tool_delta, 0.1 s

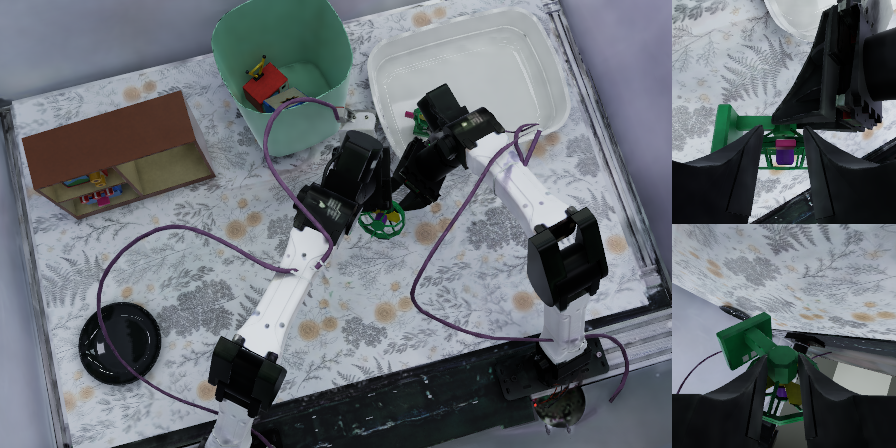R 95 1253 337, -54 82 -20, 75 36 -55, 28. L 66 1192 344, 33 80 51, 94 -32 -11, 36. Camera 1387, 0 97 23, 100 0 0

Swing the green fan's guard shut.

R500500500500500500472 L500500490500500501499
